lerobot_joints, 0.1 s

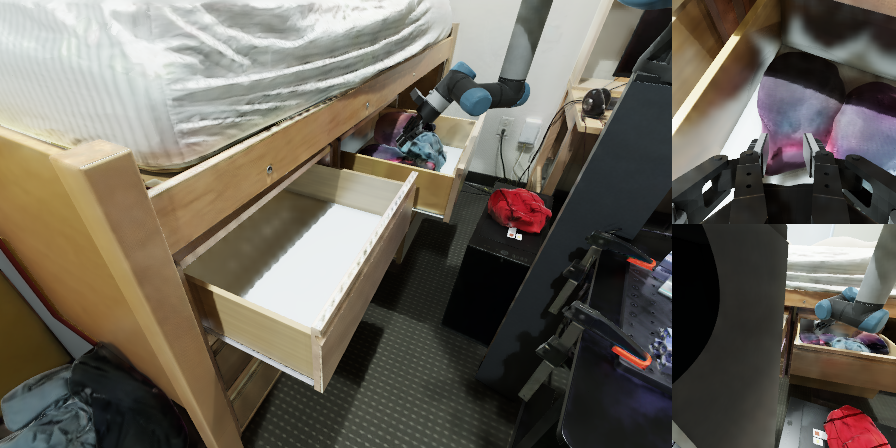R joints -217 -12 102 -191 -56 -69, 603 -120 -468, 47 35 -82, 58 -82 -2, 32. Camera 105 899 -18, 49 -63 -60, -78 -62 2
{"j1.pos": -217.4, "j2.pos": -11.7, "j3.pos": 102.1, "j4.pos": -191.2, "j5.pos": -56.2, "j6.pos": -69.1, "grip.pos": 37}

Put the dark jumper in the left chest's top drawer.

{"j1.pos": -213.6, "j2.pos": -6.0, "j3.pos": 93.8, "j4.pos": -189.3, "j5.pos": -55.7, "j6.pos": -69.6, "grip.pos": 37}
